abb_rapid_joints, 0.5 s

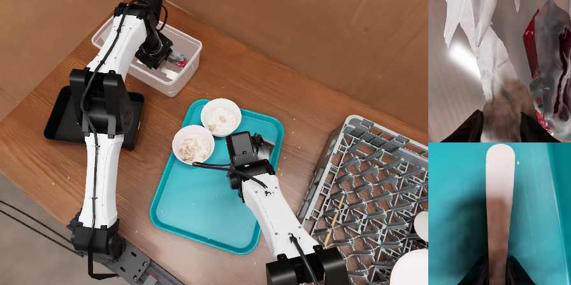R joints 46 129 88 -35 14 37, 368 62 18, 37 4 -93, 12 -99 0, 13. L joints 26 152 141 -65 0 -58, 515 487 56, 23 10 -97, 97 -13 21, 25. Camera 133 27 773, 31 21 -93, 55 -84 -1
T_ROB_R: MoveAbsJ [45.8,128.5,88.5,-35.1,13.8,37.0], vmax, fine, tool0;
T_ROB_R: g_MoveTo 12.5;
T_ROB_L: MoveAbsJ [25.9,151.7,141.1,-64.8,0.1,-58.0], vmax, fine, tool0;
T_ROB_L: g_MoveTo 25.2;

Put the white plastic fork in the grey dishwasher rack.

T_ROB_R: MoveAbsJ [45.8,124.4,103.4,-55.0,13.5,37.3], vmax, fine, tool0;
T_ROB_R: g_MoveTo 7.6;
T_ROB_L: MoveAbsJ [25.7,141.3,141.2,-70.2,-0.1,-58.3], vmax, fine, tool0;
T_ROB_L: g_MoveTo 26.4;
